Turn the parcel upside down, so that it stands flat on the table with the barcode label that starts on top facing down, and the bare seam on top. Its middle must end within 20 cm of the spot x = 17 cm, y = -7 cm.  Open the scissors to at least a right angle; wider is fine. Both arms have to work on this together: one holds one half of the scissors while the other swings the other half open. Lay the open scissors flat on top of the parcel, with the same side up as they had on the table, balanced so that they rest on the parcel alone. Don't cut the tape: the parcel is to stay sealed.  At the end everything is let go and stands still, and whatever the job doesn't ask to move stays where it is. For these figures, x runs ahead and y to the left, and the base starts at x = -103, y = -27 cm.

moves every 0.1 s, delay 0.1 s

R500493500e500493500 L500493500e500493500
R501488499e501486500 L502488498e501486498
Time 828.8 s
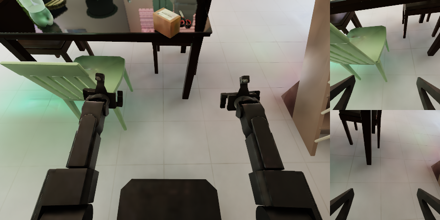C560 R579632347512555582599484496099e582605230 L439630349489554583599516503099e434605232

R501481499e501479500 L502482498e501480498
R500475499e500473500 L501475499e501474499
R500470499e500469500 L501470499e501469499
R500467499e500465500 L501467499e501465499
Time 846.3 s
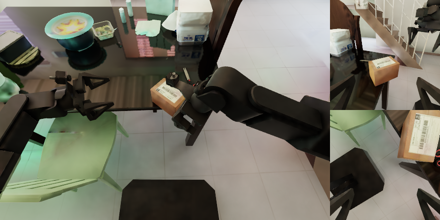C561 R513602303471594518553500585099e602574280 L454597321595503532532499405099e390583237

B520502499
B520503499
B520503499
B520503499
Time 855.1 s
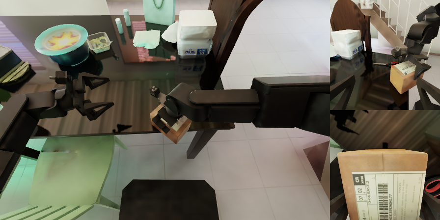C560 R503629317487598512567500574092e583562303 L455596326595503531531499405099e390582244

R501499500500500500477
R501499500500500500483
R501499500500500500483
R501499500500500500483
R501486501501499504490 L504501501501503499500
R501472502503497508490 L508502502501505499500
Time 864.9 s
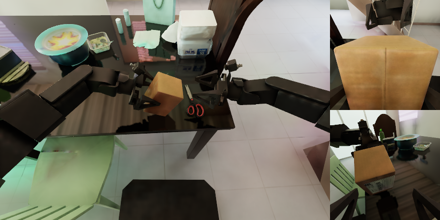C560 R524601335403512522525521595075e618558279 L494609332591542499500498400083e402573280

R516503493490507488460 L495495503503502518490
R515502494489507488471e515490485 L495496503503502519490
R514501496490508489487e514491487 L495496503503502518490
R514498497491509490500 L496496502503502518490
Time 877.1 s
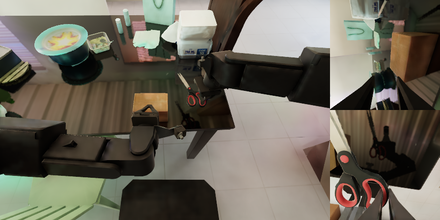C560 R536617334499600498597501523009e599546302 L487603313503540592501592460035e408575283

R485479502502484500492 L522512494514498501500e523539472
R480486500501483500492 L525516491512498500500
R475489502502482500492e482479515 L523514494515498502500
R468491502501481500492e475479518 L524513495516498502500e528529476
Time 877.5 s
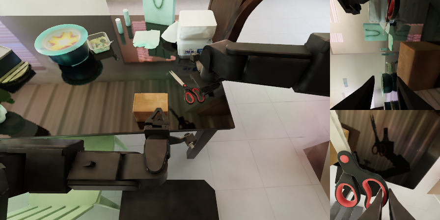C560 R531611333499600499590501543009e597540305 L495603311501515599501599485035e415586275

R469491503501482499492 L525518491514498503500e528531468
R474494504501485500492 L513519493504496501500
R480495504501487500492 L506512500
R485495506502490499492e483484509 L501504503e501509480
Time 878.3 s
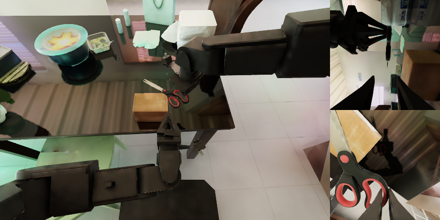C560 R515609332499600499570501572009e584532312 L501607309499499600500600501035e422597262

R491495505501496500492 L502502500e502511469
R492494505501495500492e488485505 L496504498498497500500
R492494506502496499492e487483506
R492493506502496499492 L500497502e501506478
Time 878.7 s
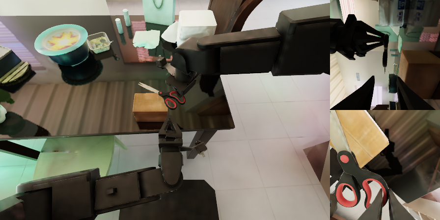C560 R512610332499600499565501576009e582531314 L502608308499501600500600499035e423600256

R493496504 L500497503e501506478
R497496505 L496501499
R499496505 L501500498
R499496505 L501498499
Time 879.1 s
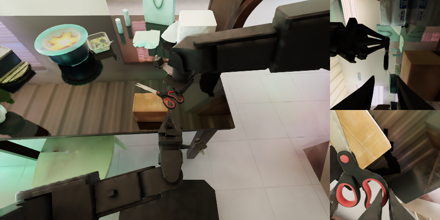C560 R511609332500600499562501578009e579529314 L502608310498499600500600501035e424601253

R499496503 L501498500
R499496502
R499497501 L500497500
R499498500 L500497500
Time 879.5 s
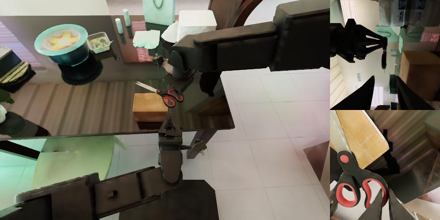C560 R511609333500600500562500578009e579529314 L502608309499500600499600500035e424601252

L501498500
L500497500
L500498500
L500498500
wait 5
L501497508
L501496516
L501495515
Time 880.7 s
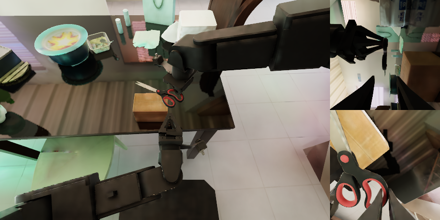C560 R510608333500600500562500578009e579528315 L502608310500500600500600500035e424602252

L500496516e504501498
L500498517e504501497
L497499515
L499506508
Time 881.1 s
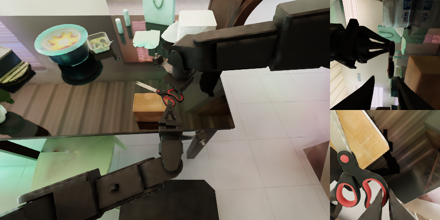C560 R510608333500600500562500578009e579528315 L503605316500498600501600502035e425602252

L499506509
L499505511
L499504511
L499503512e503499502
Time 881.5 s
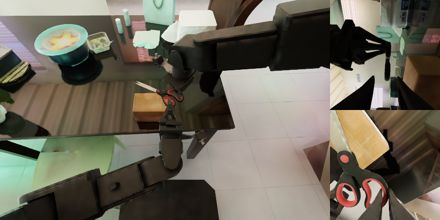C560 R510608333500600500562500578009e579528315 L503606317500500600501600500035e425602252

L499501511e502499502
L498502507
L500503504
L500503504
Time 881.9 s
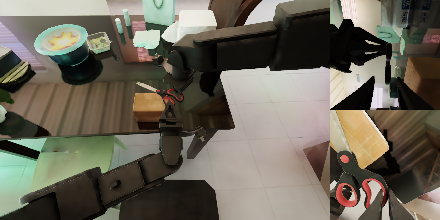C560 R510608333500600500562500578009e579528315 L503606319500500600501600500035e426602252

L500503504
L500503504
L500501503
L500499503
L500499502
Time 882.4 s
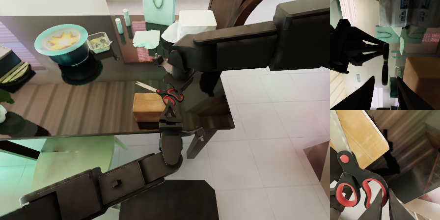C560 R510608333500600500562500578009e579528315 L503607320499500600500600500035e426602252

hold
hold
hold
hold
L500499500500500500464
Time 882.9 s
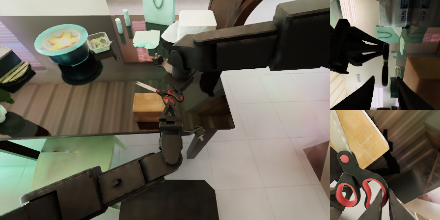C560 R510608333500600500562500578009e579528315 L502607320499500600500600500035e426602253

L500499500500500500464
L500499500500500500479
L500499500500500500492
L500499500500500500492
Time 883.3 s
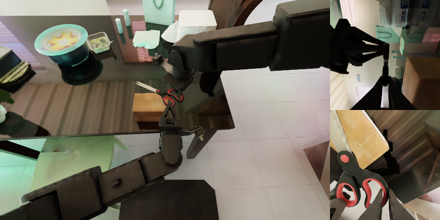C560 R510608333500600500562500578009e579528315 L502607320499500600500600500009e426602253

L500499500500500500492
L496499497500509500492
L492499495500517500492
R496498499 L486497492501521502492
R496497497 L486495490501521501492
R497497497 L487495491501520501492
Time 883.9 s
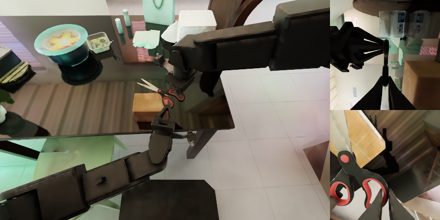C560 R512609334501600500563499577009e579528315 L500608319521500598501600500009e415597254

R497498497 L487496491501520501492
R497498498 L487496492501520500492
R498498498 L487496493500521501492
R498498498 L487497494500521501492
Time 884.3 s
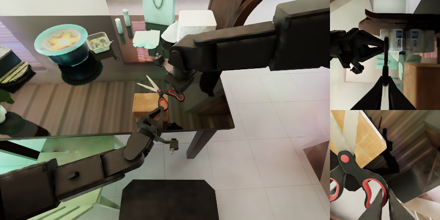C560 R511609333501600500563500578009e579528315 L496608318548500588501600500009e401587256

R498498499 L487497496501520501492
L486500497501519502492
L487500499501520502492
L486500500501520502492
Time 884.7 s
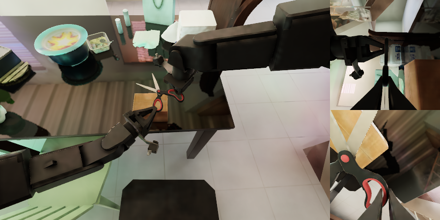C560 R511609333500600500563500578009e579528315 L490607317572500570501600500009e391576260

L486500500500519502492
L487500501500519502492
L487500502501519501492
L488501504501519501492e497489509
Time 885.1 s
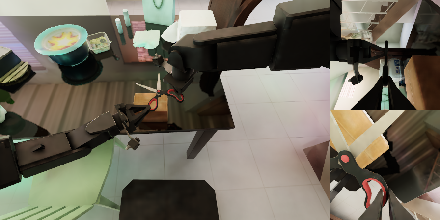C560 R511608333500600500562500578009e579528315 L486607318589500546500600500009e387568264

L488501504501519502492
R501500502 L489500506501519501492
R502500503 L490501507500519501492
R503501503 L496501505500510501492
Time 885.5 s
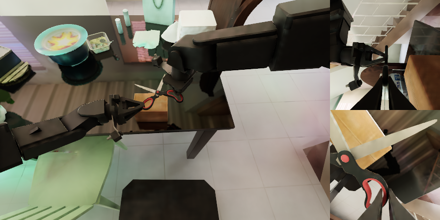C560 R510608332499600500561501579009e579528315 L481607320598500518500600500009e387565269

R503501503 L498501505501509501492
R503501500 L497501502500513500492
R504501502 L497502505500512500492
R504501501 L500502502500506500492
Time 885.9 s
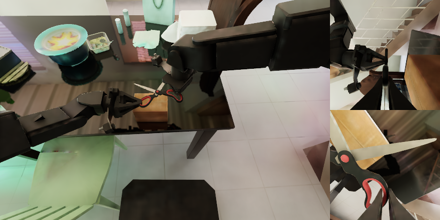C560 R510608332499600500562501579009e579528315 L479606322600500502500600500009e389564274

R503501502 L500501502500506501492
R502500500 L498501501500510501492
R503500501 L497501504500512501492
R502500501 L498501503500510500492
